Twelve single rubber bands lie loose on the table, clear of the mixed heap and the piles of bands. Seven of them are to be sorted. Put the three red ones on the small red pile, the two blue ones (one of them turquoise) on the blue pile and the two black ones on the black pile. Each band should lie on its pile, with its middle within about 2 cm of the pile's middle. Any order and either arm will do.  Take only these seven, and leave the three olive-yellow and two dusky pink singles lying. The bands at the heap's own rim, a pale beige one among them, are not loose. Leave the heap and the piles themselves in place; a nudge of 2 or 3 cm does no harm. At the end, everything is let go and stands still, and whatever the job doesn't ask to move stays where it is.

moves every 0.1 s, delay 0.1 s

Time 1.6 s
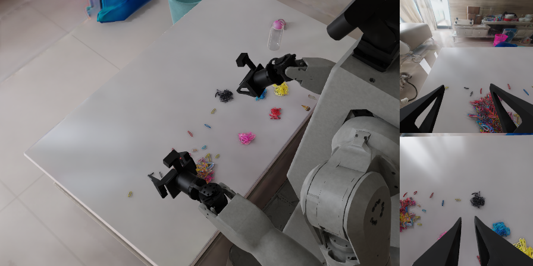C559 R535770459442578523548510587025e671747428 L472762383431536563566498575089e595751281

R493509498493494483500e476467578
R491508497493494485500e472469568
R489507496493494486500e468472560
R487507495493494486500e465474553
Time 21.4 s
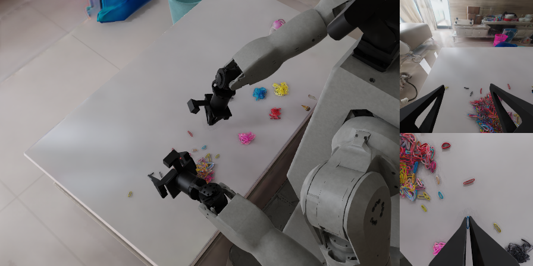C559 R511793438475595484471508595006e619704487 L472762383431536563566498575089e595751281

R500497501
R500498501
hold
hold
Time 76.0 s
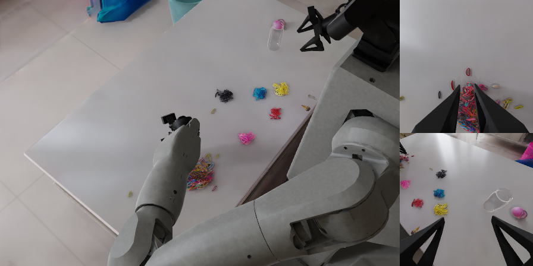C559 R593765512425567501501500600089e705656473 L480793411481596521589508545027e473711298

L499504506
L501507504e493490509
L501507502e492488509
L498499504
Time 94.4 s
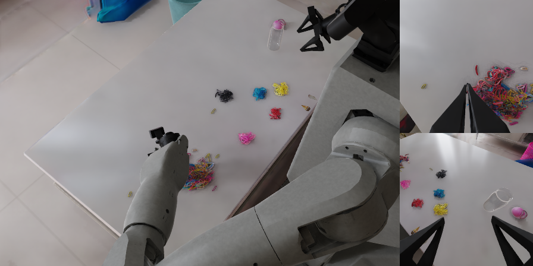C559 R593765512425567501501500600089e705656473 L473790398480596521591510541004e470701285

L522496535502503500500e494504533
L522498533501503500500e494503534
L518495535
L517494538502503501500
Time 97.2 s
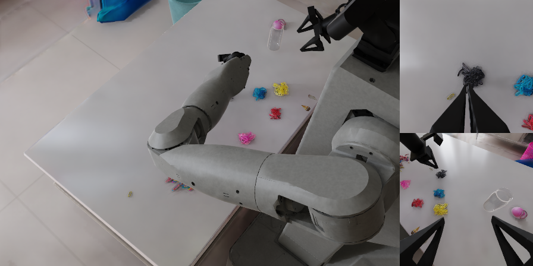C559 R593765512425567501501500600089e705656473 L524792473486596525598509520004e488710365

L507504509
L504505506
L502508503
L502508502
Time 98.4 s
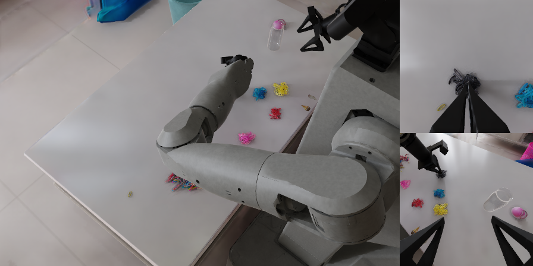C559 R593765512425567501501500600089e705656473 L526798476486596526598509520004e493714367

hold
hold
L500499501500501500514
L500499501500501500510
hold
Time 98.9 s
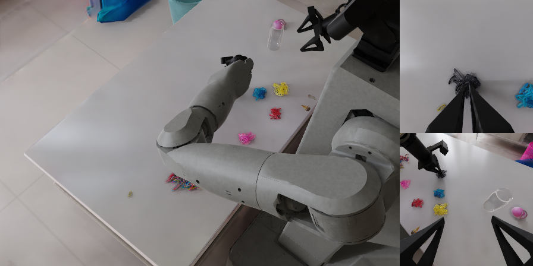C559 R593765512425567501501500600089e705656473 L526798476486596526598509519012e493714367

hold
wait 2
L499489498500499500510
L498478497500499500510
L492476488501498500506
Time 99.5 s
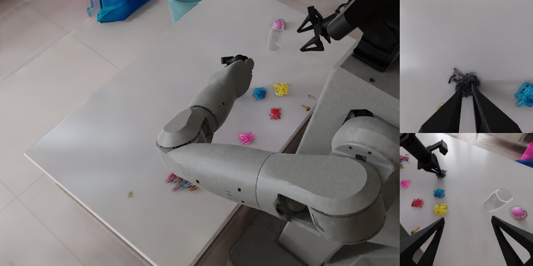C559 R593765512425567501501500600089e705656473 L527796475486596525598509519021e492713366

L482479481501497500500
L476489471500495500500
L473495468499494501500
L475498468499494500500e478490473
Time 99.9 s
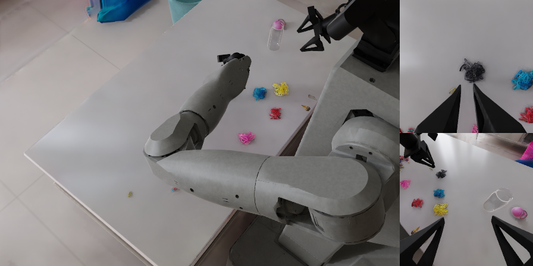C559 R593765512425567501501500600089e705656473 L522788468485595526597509523024e485711359

L479500468500495499500e480490473
L477499469500495500500
L476497471501494500500
L476498470500494501500
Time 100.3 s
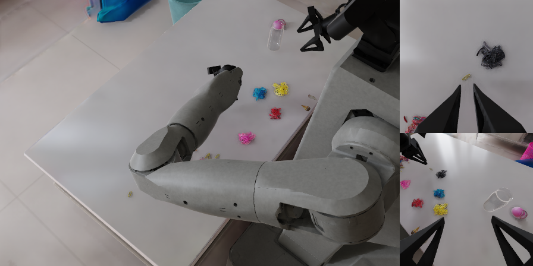C559 R593765512425567501501500600089e705656473 L514789456484596524595508529024e478708349

L477499468500494500500e482483476
L476497470500494501500
L475496471500493501500
L476498470500493500500
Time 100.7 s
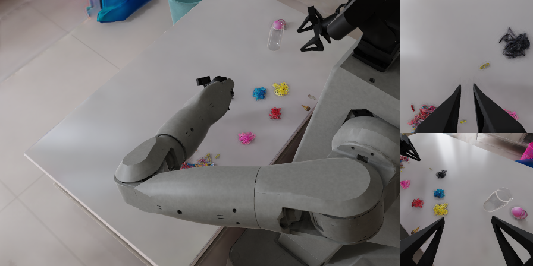C559 R593765512425567501501500600089e705656473 L506789444482596523593509537024e471703339

L477498470500494500500
L476498469500494500500
L477499468500494500500
L478500468500493500500
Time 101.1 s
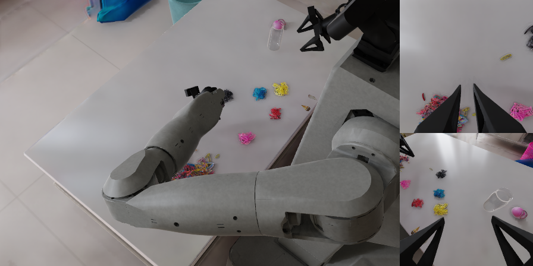C559 R593765512425567501501500600089e705656473 L498788433480596522590509544024e467700328

L479500468500494500500
L479500467499495500500
L478500468500494500500
L477500468500494501500
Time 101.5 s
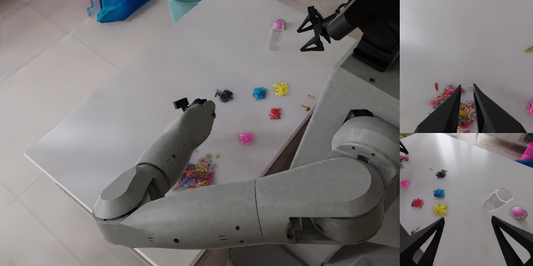C559 R593765512425567501501500600089e705656473 L490788421479596520586509550024e465698316

L478500468500495500500e506510458
L480502468500496500500e509514456
L482506465499497499500e510512458
L489511468497498499500
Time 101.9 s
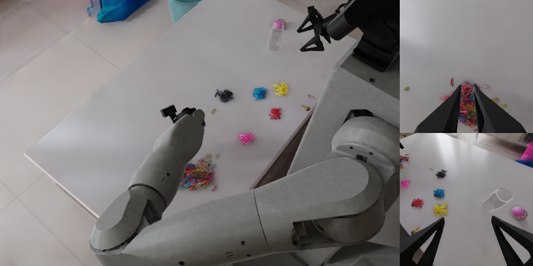C559 R593765512425567501501500600089e705656473 L481786412476595521583509555024e465699304

L491510479
L492506489
L489503491e506506485
L490504489e507508484
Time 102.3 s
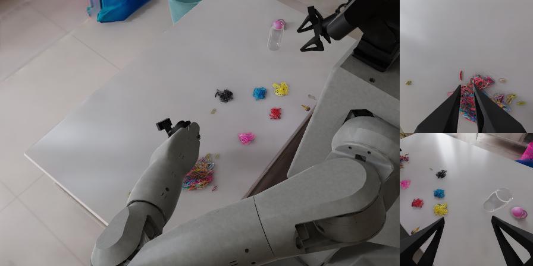C559 R593765512425567501501500600089e705656473 L478790404477596519583509555024e467700296

L495507489
L502512491
L500508499
L498507502
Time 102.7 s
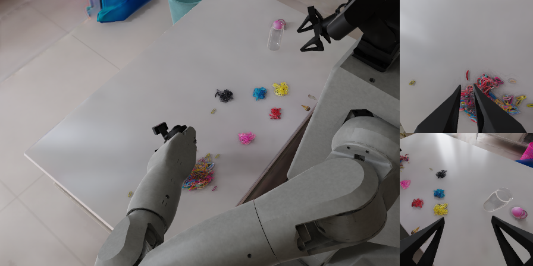C559 R593765512425567501501500600089e705656473 L476792401477596518583510556024e469702292

L499507503
L499506503e504508500
L500506501e505509498
L502506498
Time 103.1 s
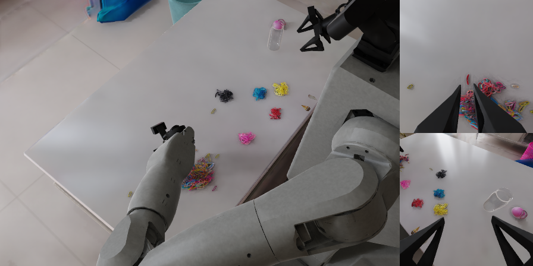C559 R593765512425567501501500600089e705656473 L474794403476595519582510556024e469703293

L502504498
hold
hold
hold
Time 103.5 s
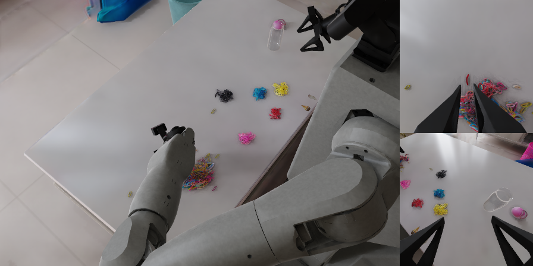C559 R593765512425567501501500600089e705656473 L475795403477596518582510556024e470705293

L498504502
L497509504
L497511504
L500511503
L501509501
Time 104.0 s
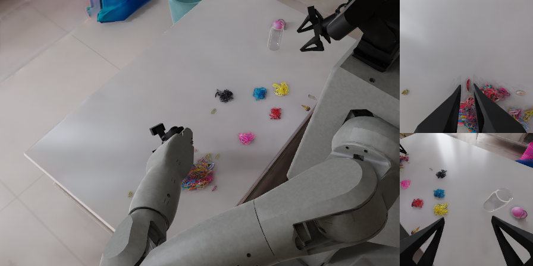C559 R593765512425567501501500600089e705656473 L473798404476595518582510556024e470706295

L500507500
L500505500
L500504500
L501503500501500499495e503505497
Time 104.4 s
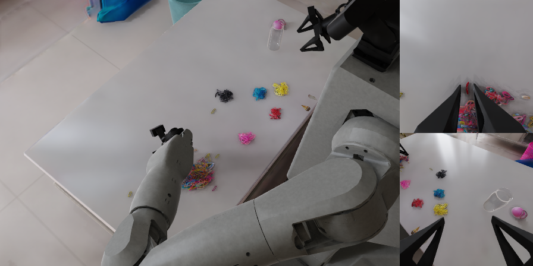C559 R593765512425567501501500600089e705656473 L473800404477596518583510556024e471707295

L501504500501500499495e504506497
L502505497500500500492
L502504496499500500492
L501503497499499500493
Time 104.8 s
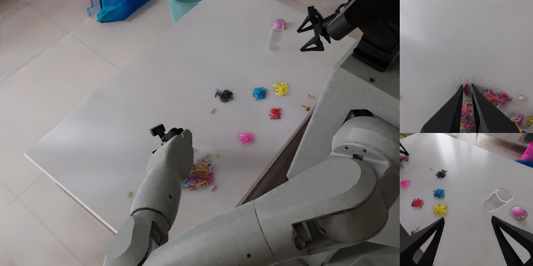C559 R593765512425567501501500600089e705656473 L474800405477595520583508555014e471708295

L500503496499499500495
L500503497499500500495
L501503497499500500495
L501503497
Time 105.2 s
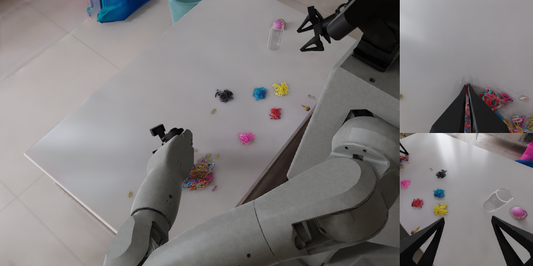C559 R593765512425567501501500600089e705656473 L473800405476595519583509556004e471708295

L501503498
L501503498
L501497498500500500506
L501491498
L502480499
L499470500
L496475504
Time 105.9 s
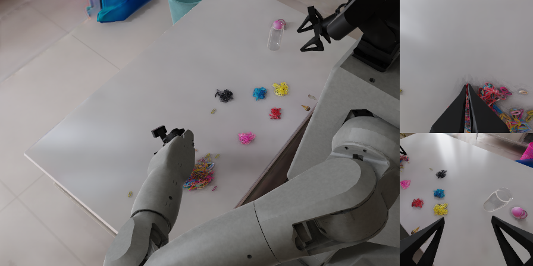C559 R593765512425567501501500600089e705656473 L475798403478596517583509555004e471707294

L492484507
L494492504
L497494503
L498495503
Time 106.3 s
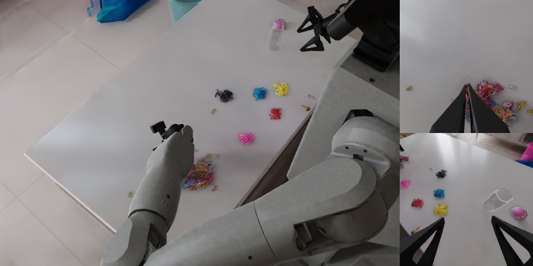C559 R593765512425567501501500600090e705656473 L474793404478596519583508556004e470705293

L497495503
L497496502
L498497501
L499498501
L499498501
L500499501
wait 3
L507492505500502500508
L514486508500504500500
L524487514501506500500
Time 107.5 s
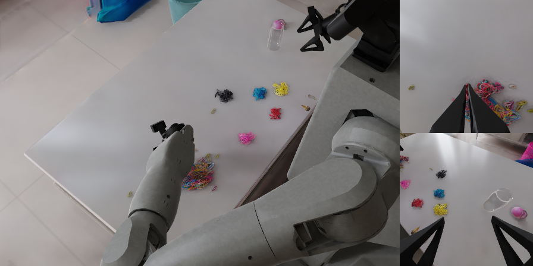C559 R593765512425567501501500600090e705656473 L475792404477595519583510554004e470705293

L531492518501507500500
L536497519500508500500e498503521
L537500518500509500500e498503522
L534498520501510500500
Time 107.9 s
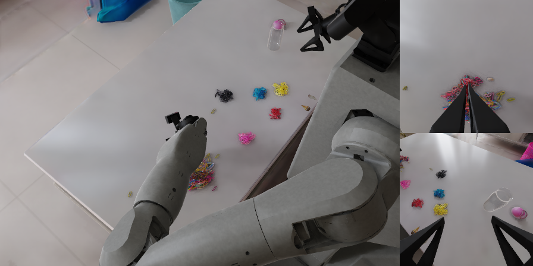C559 R593765512425567501501500600090e705656473 L487789410479595521588510546004e470706299

L531496521502510500500
L533499519501510500500
L535501517501511500500
L537501518501511500500
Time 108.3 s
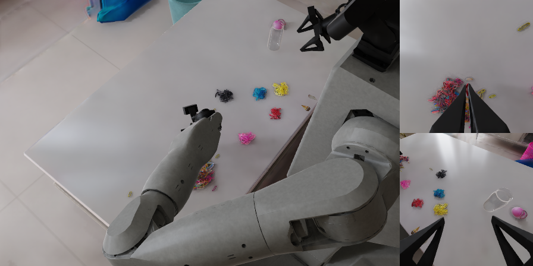C559 R593765512425567501501500600090e705656473 L498788417480595525593510535004e470708306

L536500518501511500500
L535500519501512500500
L535500519501512500500
L535500518501511500500
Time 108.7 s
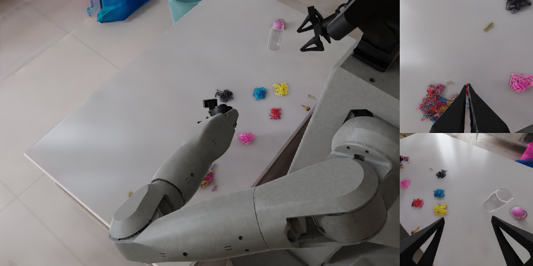C559 R593765512425567501501500600090e705656473 L511788424484594529597511520004e472711314

L535500518501511500500
L535500518501512499500
L535500519501512499500
L533499519501511500500
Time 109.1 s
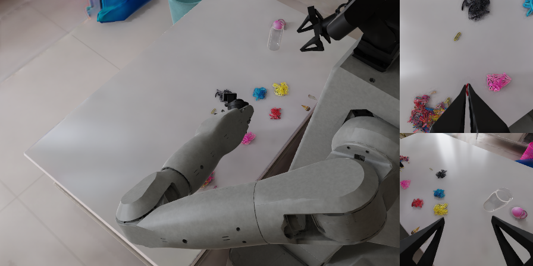C559 R593765512425567501501500600090e705656473 L525788430489594533599510504004e474713323

L534499519501511500500
L536500518501511500500e511509524
L535500517501511500500e512509524
L535501517501510500500
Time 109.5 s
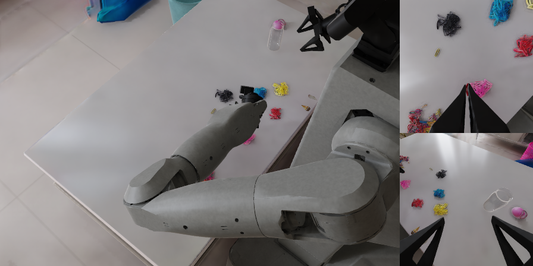C559 R593765512425567501501500600090e705656473 L537787438493593536599511489004e477715333

L536502516500510499500
L536502516500509499500
L536500517501509500500
L535500518501508500500
